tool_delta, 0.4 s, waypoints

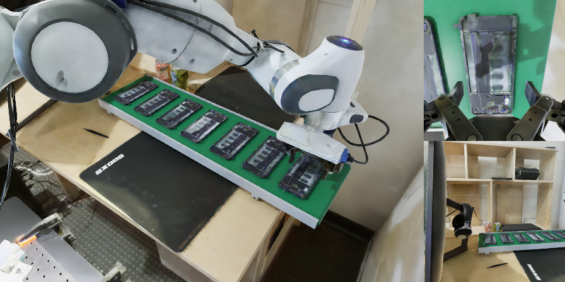R 242 568 515, 0 100 -1, 78 -1 -63, 88. Camera 646, -1 67 74, 100 1 0

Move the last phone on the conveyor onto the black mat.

R509494517502501497501
